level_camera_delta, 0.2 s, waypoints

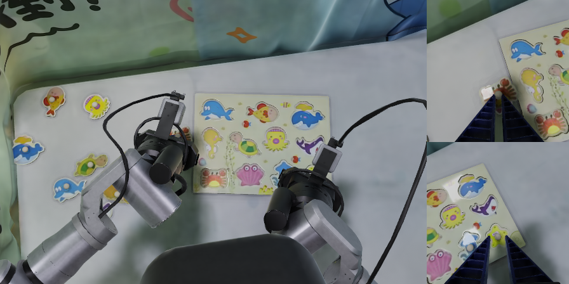R 206 1074 203, 26 79 55, 91 0 -43, 25. L -77 1080 284, 15 83 54, 96 1 -28, 11. Camera 1134, 0 97 25, 100 0 0

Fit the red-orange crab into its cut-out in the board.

R500500500500500500501 L542499451497513501489
